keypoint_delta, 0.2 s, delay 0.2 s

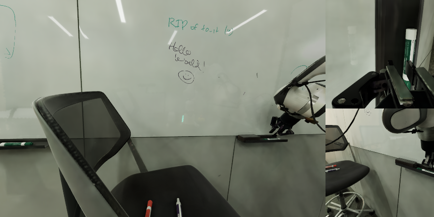R 705 243 790, -9 84 53, 14 54 -83, 25. Camera 403, 1 15 99, 100 -5 0

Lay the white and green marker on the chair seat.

R498520505501503496500498504
